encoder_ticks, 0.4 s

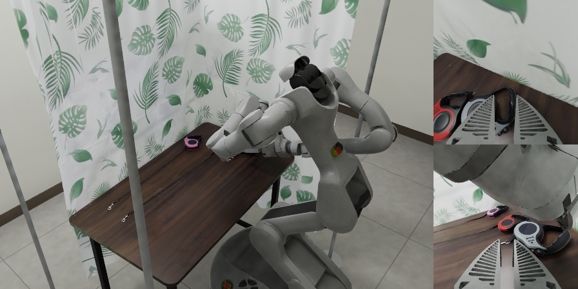R joints -120 3 -6 -138 10 -3 -3, 322 -196 83, 91 0 -42, -12 -96 -26, 25. L joints 5 -2 76 -98 -85 63 56, 354 -308 91, 33 -49 -81, -88 -47 -8, 40. Camera -562 1275 1283, 49 -66 -56, -81 -59 0
685,2080,1982,478,2167,2019,2014,25,2110,2024,2911,937,1076,2767,2688,40

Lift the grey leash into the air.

685,2080,1982,478,2167,2019,2014,26,2111,1998,2910,984,1026,2748,2717,42
